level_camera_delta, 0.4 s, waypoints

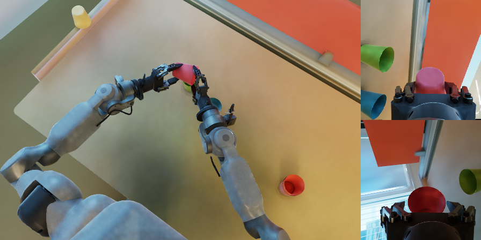R 46 1093 556, -28 26 92, -6 96 -29, 89. L -1 1099 575, 85 21 48, 5 -95 32, 61. Camera 1322, 0 94 33, 100 0 0

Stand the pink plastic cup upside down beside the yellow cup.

R607511382483499458501 L357517570513493548485
